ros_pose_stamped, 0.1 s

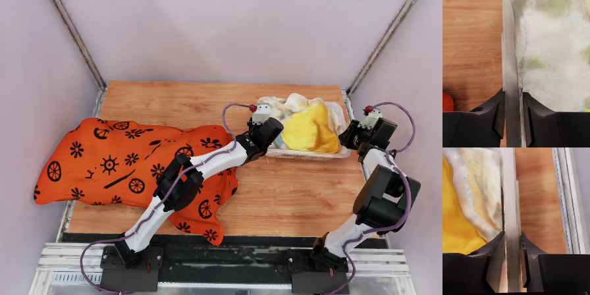R 438 -453 95, 82 4 -57, -8 -98 -18, 21. L 447 -129 97, 85 -15 -51, -8 -99 15, 21. Camera -111 28 985, 48 -1 -88, 1 -100 2
right_pose: {position: {x: 0.4384, y: -0.4534, z: 0.0952}, orientation: {x: -0.881, y: 0.081, z: -0.462, w: 0.063}}
right_gripper: {position: 0.0207}
left_pose: {position: {x: 0.4473, y: -0.1290, z: 0.0975}, orientation: {x: 0.869, y: -0.001, z: 0.488, w: 0.085}}
left_gripper: {position: 0.0209}

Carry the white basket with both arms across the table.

right_pose: {position: {x: 0.4322, y: -0.4413, z: 0.1048}, orientation: {x: -0.857, y: 0.060, z: -0.503, w: 0.096}}
right_gripper: {position: 0.0000}
left_pose: {position: {x: 0.4306, y: -0.1133, z: 0.0947}, orientation: {x: 0.867, y: 0.042, z: 0.491, w: 0.065}}
left_gripper: {position: 0.0000}
